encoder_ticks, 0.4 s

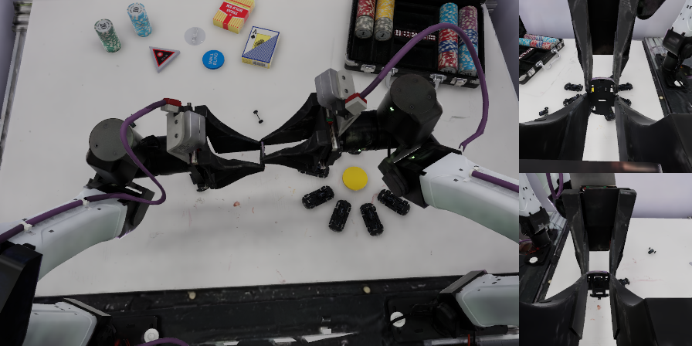R joints 28 83 39 47 -64 2, 245 -4 231, -3 100 3, 100 3 1, 27. L joints -26 86 31 66 62 -9, 244 17 211, 2 -100 8, -100 -2 -1, 28. Camera -24 28 803, 37 -2 -93, -7 -100 0
2361,2993,2495,2578,1323,2069,27,1751,3032,2406,2797,2755,1941,28

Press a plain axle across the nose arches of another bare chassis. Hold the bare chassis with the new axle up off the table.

2372,2998,2502,2572,1338,2070,0,1751,3031,2403,2793,2750,1938,0
